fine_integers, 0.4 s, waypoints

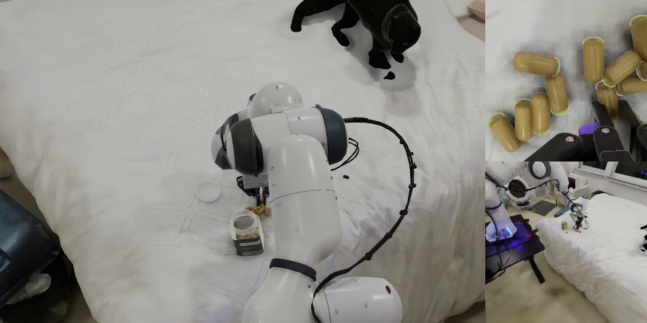R 654 -213 19, 0 0 -100, 28 96 0, 10. Camera -607 420 1454, 67 -31 -68, -42 -91 0
65411,-21308,1898,4418,31068,12,1009

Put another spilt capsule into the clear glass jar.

63464,-19794,14262,186,31495,-1382,8
